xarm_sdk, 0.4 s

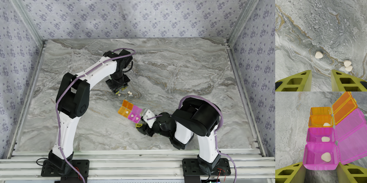R 215 -21 12, 46 77 -44, 86 -52 0, 38. L 369 82 52, -1 -1 -100, 57 -82 0, 21. Camera -164 -15 963, 50 0 -87, -1 -100 -1
right.set_servo_cartesian([215.4, -20.8, 11.6, 179.4, -63.7, 59.4])
right.set_gripper_position(343)
left.set_servo_cartesian([369.3, 81.6, 51.8, 179.9, 0.4, 34.5])
left.set_gripper_position(194)

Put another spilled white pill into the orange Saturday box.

right.set_servo_cartesian([205.6, -13.9, 11.6, 180.2, -65.2, 59.7])
right.set_gripper_position(0)
left.set_servo_cartesian([368.6, 82.8, 31.5, 180.5, 0.5, 33.4])
left.set_gripper_position(193)
